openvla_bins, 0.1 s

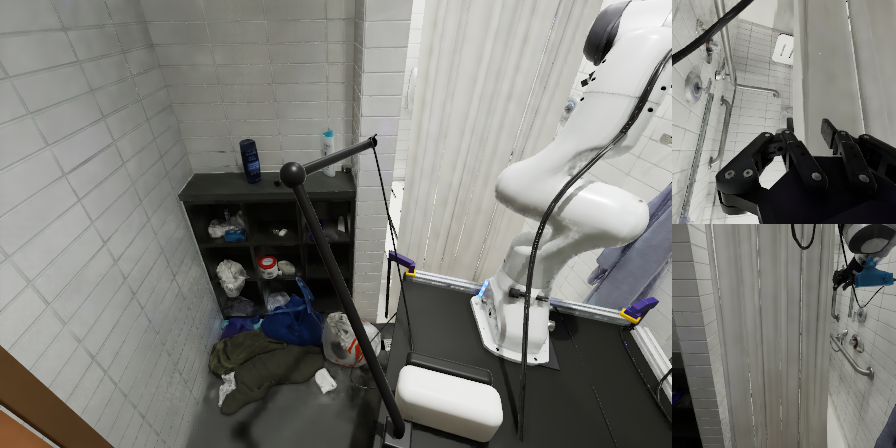R 882 -493 1057, -25 5 97, -95 20 -25, 41. Camera 1121, 0 -81 -58

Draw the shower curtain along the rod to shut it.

128 128 128 128 128 128 117
